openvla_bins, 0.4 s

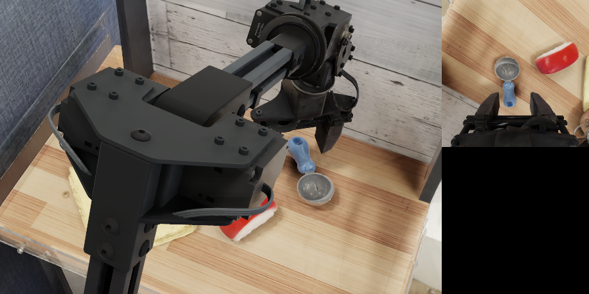R 76 -6 679, -3 58 81, -98 14 -13, 45. Camera 601, 0 -57 -82

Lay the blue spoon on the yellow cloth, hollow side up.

129 131 132 128 124 121 199
